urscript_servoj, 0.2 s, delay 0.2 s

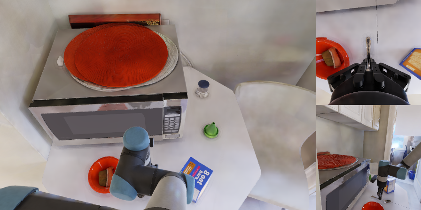R joints -182 -72 129 -147 -90 -11, 450 115 49, 1 0 -100, 16 -99 0, 9. Camera 129 -9 912, 61 11 -78, 18 -98 -1
servoj([-3.1831, -1.2581, 2.2549, -2.5729, -1.5702, -0.2004])
rq_move(229)

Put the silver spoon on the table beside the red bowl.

servoj([-3.1794, -1.2473, 2.2649, -2.5916, -1.5702, -0.1962])
rq_move(255)
